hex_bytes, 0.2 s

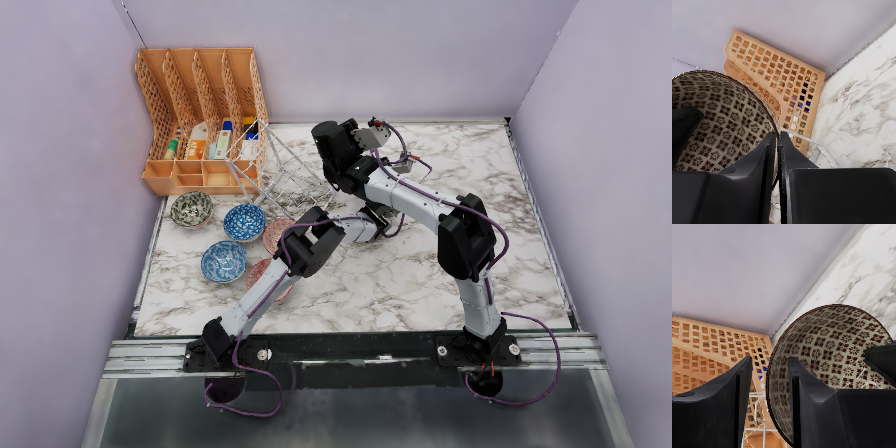R 2 705 669, 15 27 95, 56 77 -31, 31. L 48 794 664, -37 -15 92, 34 90 29, 5. Camera 941, 0 87 50, 100 0 0

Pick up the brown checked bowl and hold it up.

7FA80E7FF7FE7FB802FFF8008028008027FE7F6847
